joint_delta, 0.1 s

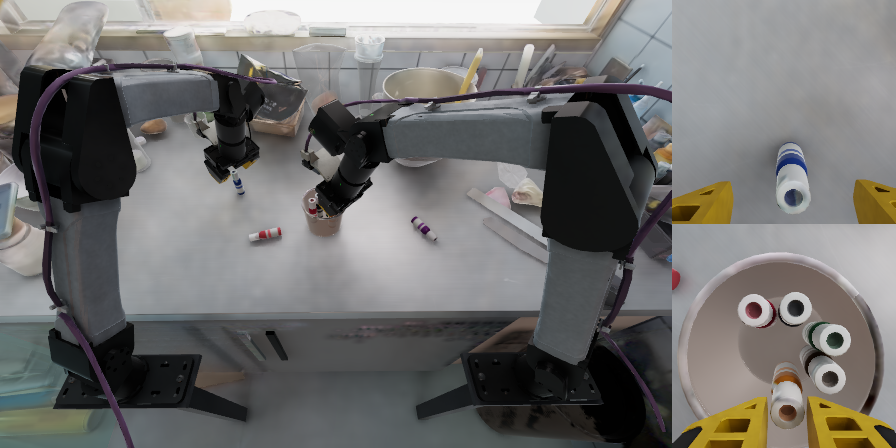R joints 46 115 90 -42 0 0, 326 -3 92, 27 27 -92, 72 -70 0, 15. L joints -19 125 104 -60 -20 -66, 450 245 80, 24 28 -93, 75 -66 0, 56. Camera -87 -1 546, 62 -1 -79, -1 -100 1

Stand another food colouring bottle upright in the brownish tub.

R493503499500495489485 L500500500500501500501
